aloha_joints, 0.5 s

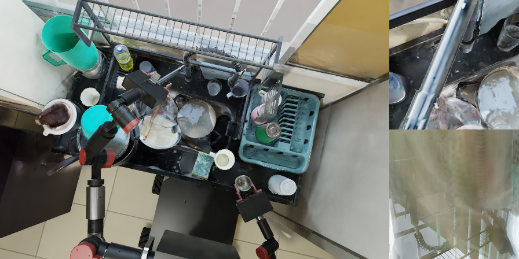R joints -133 83 -127 132 15 -10 -35, 330 -146 72, 78 61 -9, -62 79 0, 64. L joints -1 76 -44 -63 -57 90 -13, 653 288 330, 59 -27 -76, -42 -91 0, 70. Camera 365 88 1422, 12 3 -99, 22 -97 0
[-0.020, 1.324, -0.776, -1.104, -0.990, 1.577, -0.219, 1.00, -2.320, 1.440, -2.224, 2.311, 0.267, -0.174, -0.617, 0.91]

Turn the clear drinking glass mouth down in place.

[-0.018, 1.326, -0.772, -1.091, -0.992, 1.573, -0.204, 1.00, -2.267, 1.223, -2.288, 2.307, 0.369, 0.097, -0.596, 0.33]
